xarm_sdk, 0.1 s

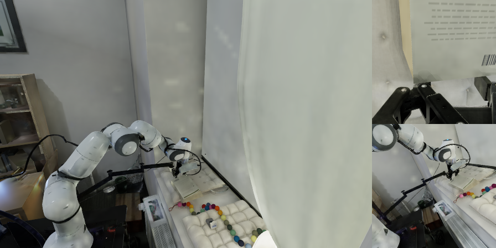R 587 380 73, -9 20 -98, -96 -27 3, 59. Camera 392 -695 896, 21 92 -34, 98 -22 0
arm.set_servo_cartesian([587.2, 380.1, 72.8, 178.0, 12.2, -74.5])
arm.set_gripper_position(583)

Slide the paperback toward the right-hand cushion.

arm.set_servo_cartesian([581.4, 364.4, 74.8, 179.1, 12.1, -74.2])
arm.set_gripper_position(586)
